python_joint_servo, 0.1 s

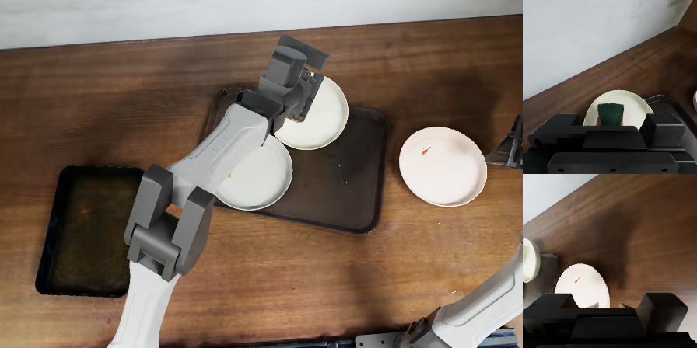R joints -46 124 94 -49 -34 -29, 347 -493 51, 51 27 -82, -12 -92 -38, 40. L joints -33 136 110 -15 0 2, 513 -86 76, 63 -42 -65, -57 -82 -3, 39. Camera 37 10 884, 36 -1 -93, -8 -100 -2
right.servo_j([-0.795, 2.162, 1.643, -0.849, -0.587, -0.505])
right.gripper.move(0.040)
left.servo_j([-0.576, 2.372, 1.924, -0.265, 0.005, 0.044])
left.gripper.move(0.039)

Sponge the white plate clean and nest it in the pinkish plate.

right.servo_j([-0.702, 2.001, 1.632, -0.888, -0.548, -0.367])
right.gripper.move(0.041)
left.servo_j([-0.577, 2.369, 1.917, -0.265, 0.002, 0.040])
left.gripper.move(0.000)
